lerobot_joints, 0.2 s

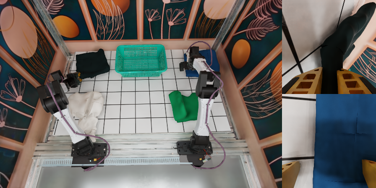R joints -3 139 112 -33 6 -9, 578 -368 23, 48 -14 -87, 0 -99 16, 92. L joints 27 123 69 14 41 -82, 502 435 43, 80 -32 -50, 56 16 81, 15. Camera -165 5 946, 49 0 -87, -2 -100 -1
{"right_j1.pos": -2.7, "right_j2.pos": 138.5, "right_j3.pos": 111.9, "right_j4.pos": -33.5, "right_j5.pos": 5.7, "right_j6.pos": -8.7, "right_grip.pos": 98, "left_j1.pos": 26.8, "left_j2.pos": 123.2, "left_j3.pos": 68.6, "left_j4.pos": 14.2, "left_j5.pos": 40.5, "left_j6.pos": -82.0, "left_grip.pos": 16}

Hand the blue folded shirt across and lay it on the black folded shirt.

{"right_j1.pos": -2.8, "right_j2.pos": 140.2, "right_j3.pos": 110.4, "right_j4.pos": -34.1, "right_j5.pos": 5.2, "right_j6.pos": -8.6, "right_grip.pos": 99, "left_j1.pos": 26.5, "left_j2.pos": 123.2, "left_j3.pos": 68.6, "left_j4.pos": 14.3, "left_j5.pos": 40.5, "left_j6.pos": -82.0, "left_grip.pos": 0}
